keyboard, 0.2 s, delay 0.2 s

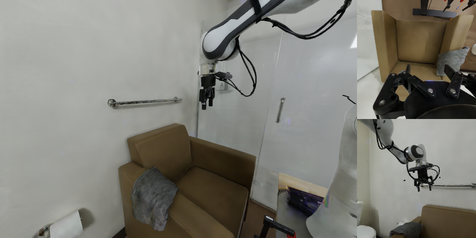R 160 67 618, 8 99 9, -59 12 -80, 88. Camera 396, 0 21 98, 100 -2 0

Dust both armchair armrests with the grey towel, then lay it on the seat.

> a20 f20 s8
